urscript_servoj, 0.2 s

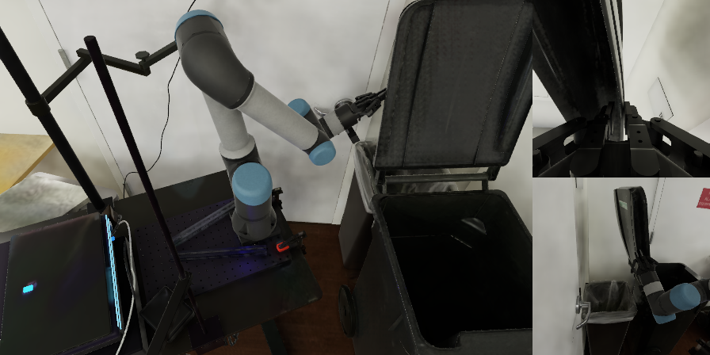R joints -186 -100 146 -77 93 -22, 470 75 377, 84 -14 52, 32 90 -29, 12. Camera -208 -623 1014, 25 61 -75, 93 -38 0
servoj([-3.2408, -1.7441, 2.5498, -1.3491, 1.6231, -0.3815])
rq_move(219)

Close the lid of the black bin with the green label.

servoj([-3.2754, -1.7755, 2.5609, -1.3389, 1.6219, -0.3163])
rq_move(220)
